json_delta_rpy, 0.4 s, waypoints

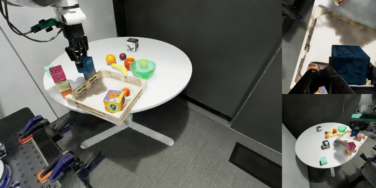R 454 135 192, -1 0 -100, 82 57 -1, 48. Camera 207 -418 487, 56 51 -66, 66 -75 -2

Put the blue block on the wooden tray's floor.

{"arm": {"position": {"x": -4.5, "y": -23.2, "z": -112.1}, "rotation": {"roll": 0.6, "pitch": -0.3, "yaw": 8.7}, "grip": 0.09}}
